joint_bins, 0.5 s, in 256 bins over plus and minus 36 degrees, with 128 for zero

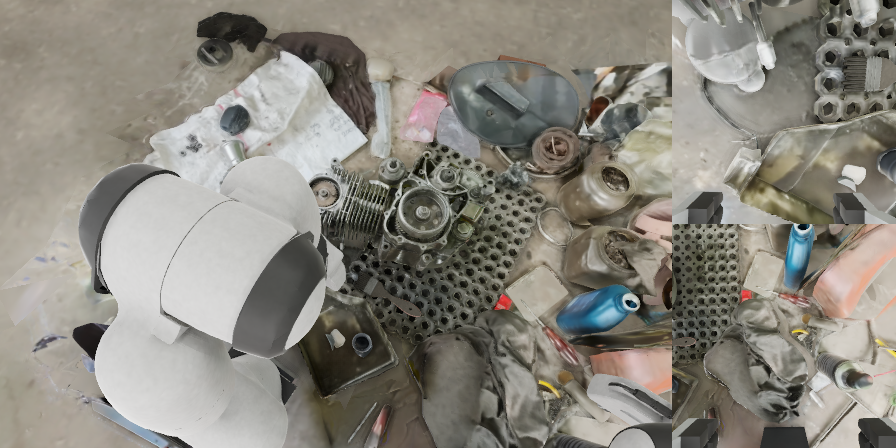R joints 0 -39 0 -159 0 121 45, 329 -271 446, 1 -1 -100, 0 -100 1, 77. L joints 5 13 1 -165 -29 166 78, 276 317 159, -18 -13 -98, 5 -99 12, 62. Camera 145 140 1113, 27 18 -95, 57 -82 0

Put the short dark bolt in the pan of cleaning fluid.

128 128 128 128 128 128 128 253 165 114 177 164 152 76 130 206
